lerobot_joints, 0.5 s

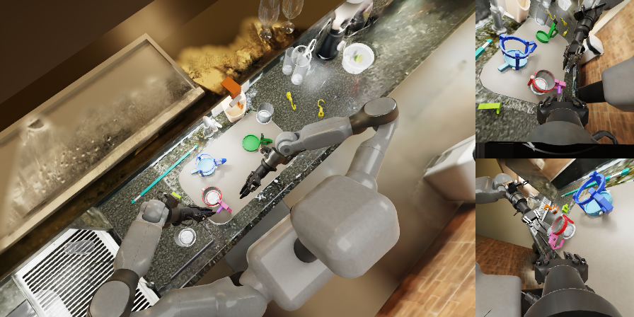R joints 21 22 -87 120 108 -28 -19, 273 2 83, -11 85 -51, 52 -39 -76, 39. L joints -69 -40 131 -110 -83 20 49, 290 148 105, -29 -60 -75, -83 -23 51, 22. Camera 132 133 1272, 23 -18 -96, -62 -79 0
{"right_j1.pos": 20.7, "right_j2.pos": 21.8, "right_j3.pos": -86.5, "right_j4.pos": 119.6, "right_j5.pos": 108.0, "right_j6.pos": -27.9, "right_j7.pos": -18.7, "right_grip.pos": 43, "left_j1.pos": -68.6, "left_j2.pos": -40.4, "left_j3.pos": 131.0, "left_j4.pos": -109.7, "left_j5.pos": -83.1, "left_j6.pos": 19.8, "left_j7.pos": 48.7, "left_grip.pos": 25}

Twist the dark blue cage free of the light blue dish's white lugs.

{"right_j1.pos": 29.6, "right_j2.pos": 22.2, "right_j3.pos": -89.3, "right_j4.pos": 119.9, "right_j5.pos": 106.3, "right_j6.pos": -31.0, "right_j7.pos": -16.1, "right_grip.pos": 44, "left_j1.pos": -69.0, "left_j2.pos": -40.9, "left_j3.pos": 131.5, "left_j4.pos": -109.8, "left_j5.pos": -83.6, "left_j6.pos": 19.3, "left_j7.pos": 48.6, "left_grip.pos": 25}
